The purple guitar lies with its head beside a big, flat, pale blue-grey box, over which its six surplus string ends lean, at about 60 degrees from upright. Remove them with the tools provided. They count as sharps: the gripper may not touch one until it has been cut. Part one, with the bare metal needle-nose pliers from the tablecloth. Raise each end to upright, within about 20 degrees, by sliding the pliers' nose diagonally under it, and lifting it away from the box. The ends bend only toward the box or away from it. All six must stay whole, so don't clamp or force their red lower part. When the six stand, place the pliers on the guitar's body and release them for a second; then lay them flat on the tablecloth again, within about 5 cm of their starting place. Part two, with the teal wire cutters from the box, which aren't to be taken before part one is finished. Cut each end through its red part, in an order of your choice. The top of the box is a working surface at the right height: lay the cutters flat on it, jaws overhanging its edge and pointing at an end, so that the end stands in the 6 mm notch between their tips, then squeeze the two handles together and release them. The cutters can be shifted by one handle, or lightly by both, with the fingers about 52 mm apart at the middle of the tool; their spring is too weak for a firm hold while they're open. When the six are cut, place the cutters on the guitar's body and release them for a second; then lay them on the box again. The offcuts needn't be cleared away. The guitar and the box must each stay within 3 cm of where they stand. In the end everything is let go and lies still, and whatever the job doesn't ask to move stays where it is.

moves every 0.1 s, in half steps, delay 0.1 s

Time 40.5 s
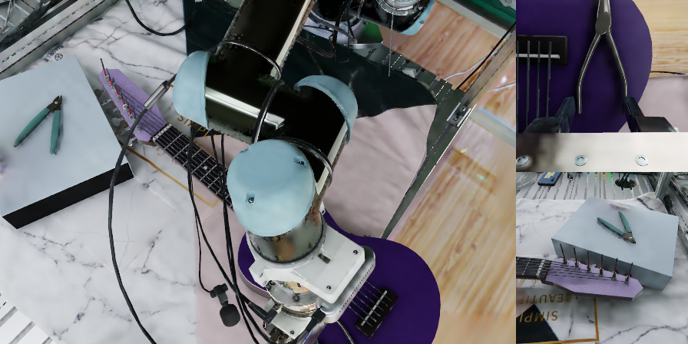C562 R537674275530593480564496577048

R500506500
R500506502
R500506502
R500506502
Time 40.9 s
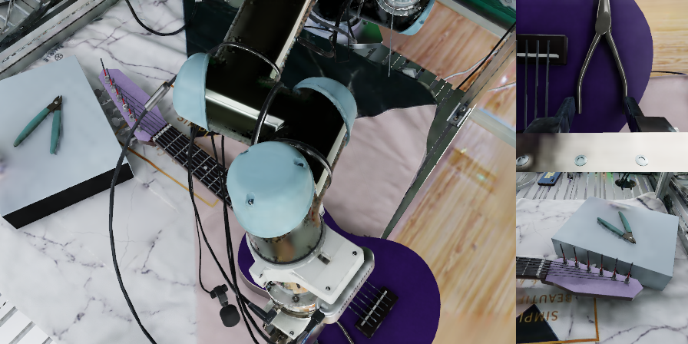C562 R537675275530593480564496577048

R498506500
R498506500
R498506500
R498506500
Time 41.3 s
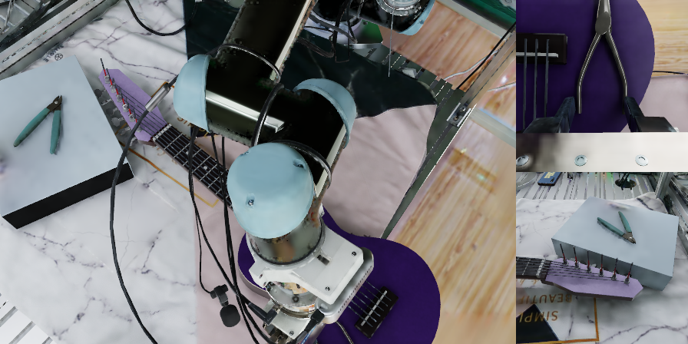C562 R537675275530593480564496577048

R500500500
hold
R500498502
R500496502
R500494502
R501492504
R501492504
R500494502500500500518
